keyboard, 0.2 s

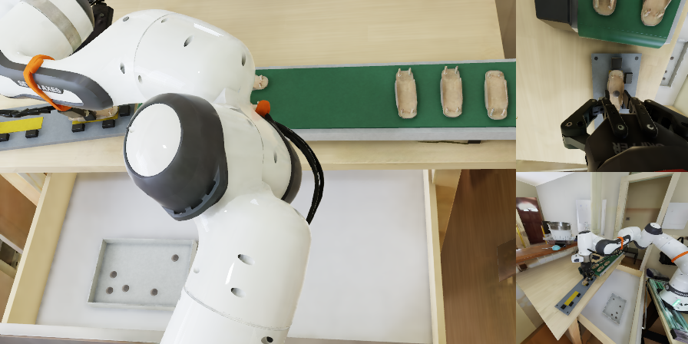R -467 813 651, -1 100 0, 1 0 -100, 32. Camera 848, -15 85 50, 98 17 0

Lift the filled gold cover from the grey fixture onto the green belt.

> d22 r37 x17
